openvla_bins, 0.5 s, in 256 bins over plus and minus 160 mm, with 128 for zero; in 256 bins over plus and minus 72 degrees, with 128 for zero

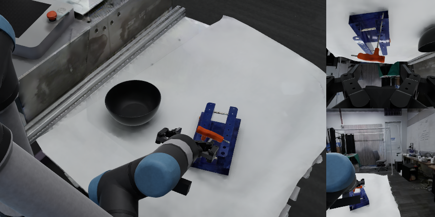R 75 71 1056, 31 -19 93, -92 -32 24, 72. Camera 999, 0 -69 -72

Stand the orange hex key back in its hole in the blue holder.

127 127 126 128 128 129 254
